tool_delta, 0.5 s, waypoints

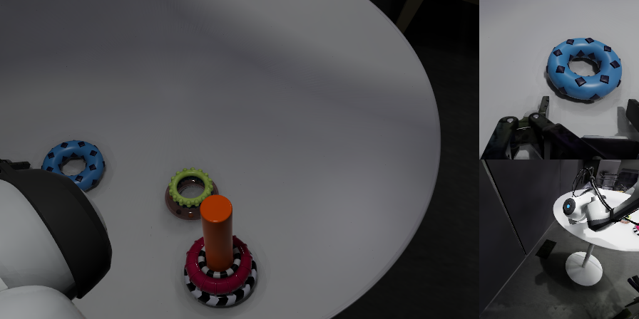R -306 937 619, 62 59 52, 64 0 -77, 88. Camera 950, 0 81 58, 100 0 0

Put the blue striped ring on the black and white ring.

R514501533500501499501
